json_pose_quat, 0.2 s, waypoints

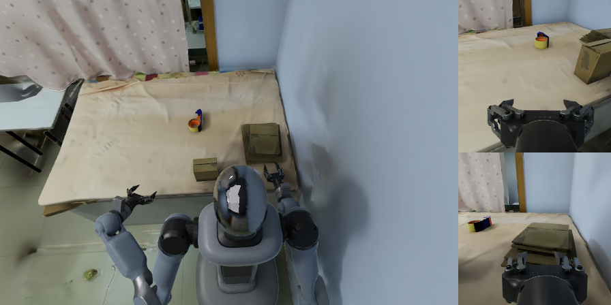R 419 -209 105, 95 15 -29, 15 -99 -2, 58. L 307 451 115, 75 -31 -58, -39 -92 -2, 103. Camera -165 28 1300, 49 -1 -87, -5 -100 -1
{"right": {"position": [0.419, -0.209, 0.105], "rotation": [0.052, -0.801, -0.055, -0.594], "gripper": 0.058}, "left": {"position": [0.307, 0.451, 0.115], "rotation": [0.083, 0.871, -0.180, 0.450], "gripper": 0.103}}

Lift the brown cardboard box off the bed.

{"right": {"position": [0.449, -0.205, 0.105], "rotation": [0.091, -0.799, -0.020, -0.594]}}
